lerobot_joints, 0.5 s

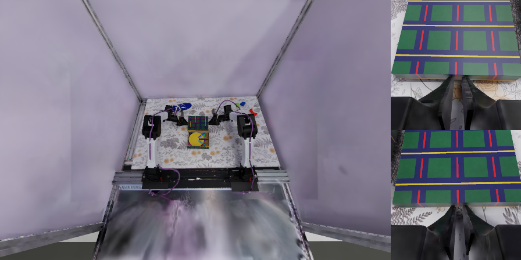R joints 8 134 88 -20 -69 -64, 448 -95 18, 2 95 -32, 100 -2 0, 10. L joints -7 136 93 -30 71 72, 449 105 20, -1 -95 -32, -100 1 0, 10. Camera -169 10 958, 50 2 -86, 0 -100 -2
{"right_j1.pos": 7.7, "right_j2.pos": 134.4, "right_j3.pos": 88.5, "right_j4.pos": -20.1, "right_j5.pos": -69.0, "right_j6.pos": -64.5, "right_grip.pos": 12, "left_j1.pos": -6.6, "left_j2.pos": 136.3, "left_j3.pos": 93.1, "left_j4.pos": -29.8, "left_j5.pos": 70.7, "left_j6.pos": 71.8, "left_grip.pos": 12}

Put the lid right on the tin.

{"right_j1.pos": 8.6, "right_j2.pos": 134.4, "right_j3.pos": 88.5, "right_j4.pos": -19.5, "right_j5.pos": -71.4, "right_j6.pos": -64.6, "right_grip.pos": 12, "left_j1.pos": -7.7, "left_j2.pos": 136.0, "left_j3.pos": 92.8, "left_j4.pos": -29.0, "left_j5.pos": 72.2, "left_j6.pos": 71.1, "left_grip.pos": 12}
